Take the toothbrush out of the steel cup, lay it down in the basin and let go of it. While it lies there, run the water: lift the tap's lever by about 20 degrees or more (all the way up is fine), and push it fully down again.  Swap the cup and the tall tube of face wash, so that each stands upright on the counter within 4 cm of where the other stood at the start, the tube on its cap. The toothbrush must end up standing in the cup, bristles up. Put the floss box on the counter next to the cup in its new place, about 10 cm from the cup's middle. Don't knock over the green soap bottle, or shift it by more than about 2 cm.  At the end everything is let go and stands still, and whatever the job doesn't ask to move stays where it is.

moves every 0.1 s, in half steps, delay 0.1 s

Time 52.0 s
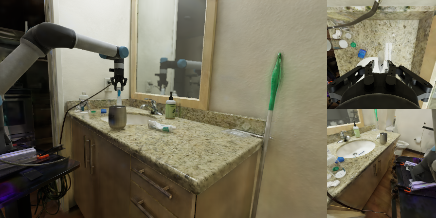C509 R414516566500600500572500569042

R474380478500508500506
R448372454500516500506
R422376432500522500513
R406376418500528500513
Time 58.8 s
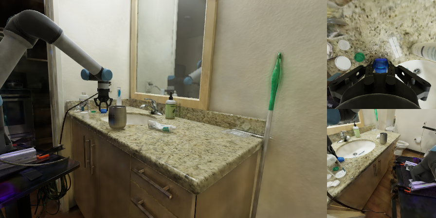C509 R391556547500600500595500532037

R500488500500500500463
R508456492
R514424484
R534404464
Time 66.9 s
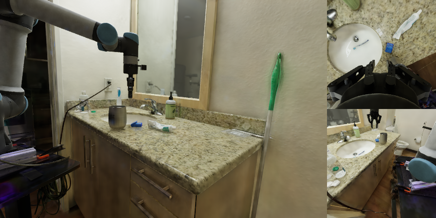C509 R458520463498600506521506402039

hold
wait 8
R484508480
R446522444500496500500
R408536412
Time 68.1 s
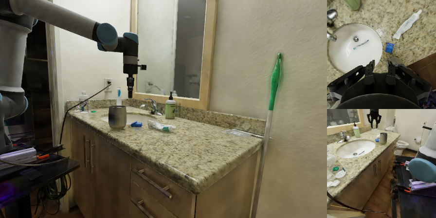C509 R457520463498600506521506402039

R396540406502494500500
R416532424
R442522450
R468510472
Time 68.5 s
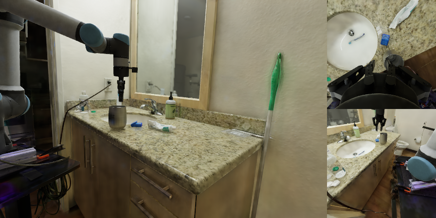C509 R447525453498600506523506403039

R484504486
R492500494
R496498498
hold
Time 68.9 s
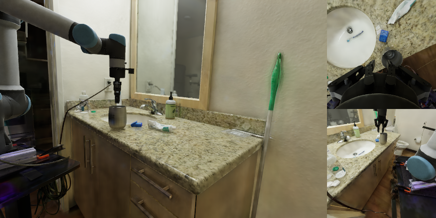C509 R444526451498600506524507403039

hold
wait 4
R504512500
R504524502
R506526502
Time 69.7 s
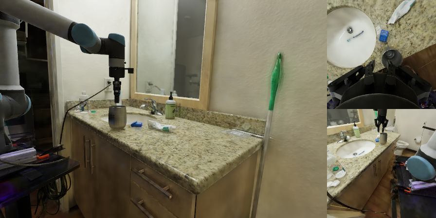C509 R444526451498600507524507403039

R504536500
R504542500
R502538500
R500538500
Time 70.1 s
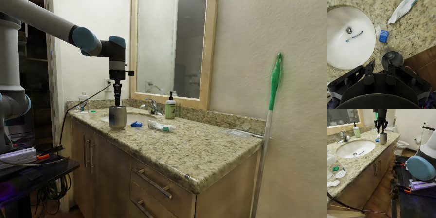C509 R445529451499600507524507403039

R500538500
R500538500
R500536500
R498530500500500500461
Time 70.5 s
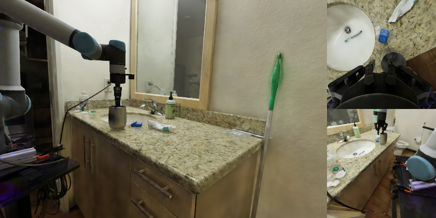C509 R445533451499600507524507403039

R498526500500500500461
R498518500500500500461
R498514500
R498510500500500502468
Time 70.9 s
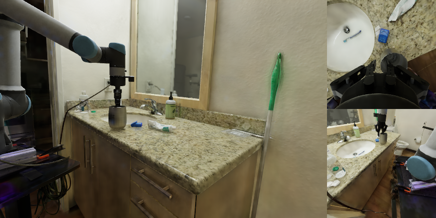C509 R445536451499600507524507403025

R498508500500500502482
R498506500498500502494
R498506500498500502494
R498500500498500502494
R498494500
R510460506500494502494
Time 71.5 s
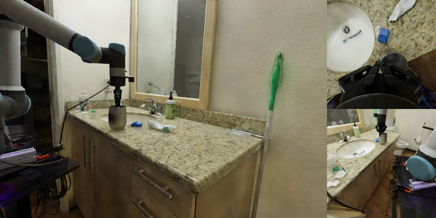C509 R445536451499600507524507403006

R520428512500490502494
R548408526500476500494
R572398538500466500494
R590396550500456500494
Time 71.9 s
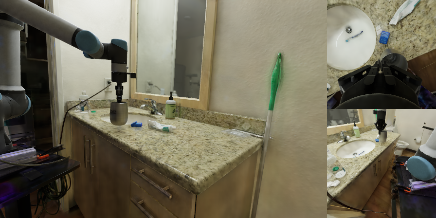C509 R447530452498600506528507404006

R602398556500450500494
R608400560498446500494
R610400562498444500494
R584426548498458500494
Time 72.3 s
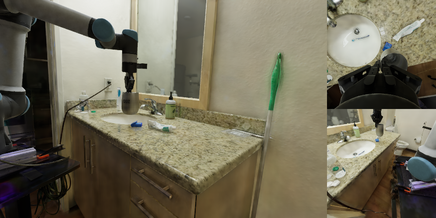C509 R459517458497600506546507411006

R558450534498470500494
R534472520500484500494
R516488510500492500494
R508494506
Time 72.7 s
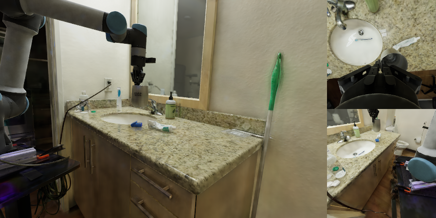C509 R467510463496600505558506419006

R504498504
hold
hold
hold
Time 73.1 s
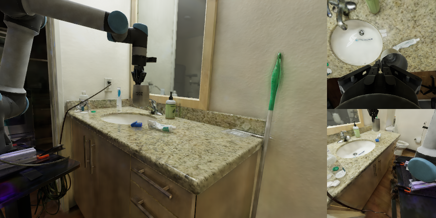C509 R468509463496600505559506420006

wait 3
R510514504500494500494
R534546516500476500494
R566588532500456500494
R592626546500436500494
R600646554500428500494
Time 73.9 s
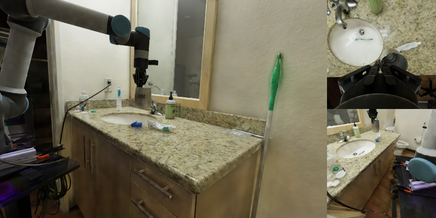C509 R471514465495600505565507425006

R588634548500436500494
R562598534500454500494
R538562522500472500494
R522532512500484500494
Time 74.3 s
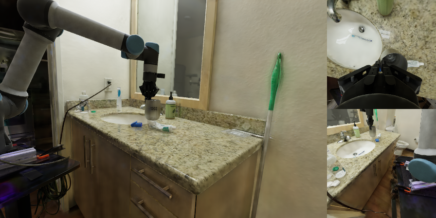C509 R482529471494600504583507444006

R512516506500492498494
R506506502
R504502500
hold
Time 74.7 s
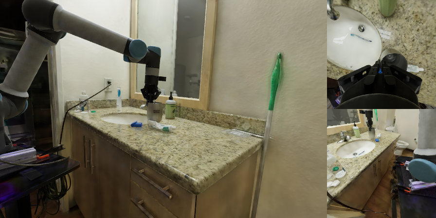C509 R483532472494600503585507448006

hold
hold
hold
hold
